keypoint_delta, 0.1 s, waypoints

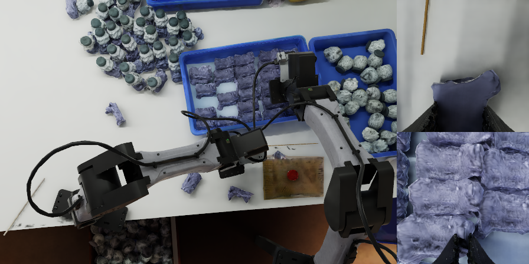R 235 910 333, -7 89 46, 99 -1 17, 10. L 91 929 118, 18 98 4, 23 0 -97, 33. Camera 952, 0 98 21, 100 0 0

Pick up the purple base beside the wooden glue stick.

R505503484504482529484482526 L500499500497501510502500491
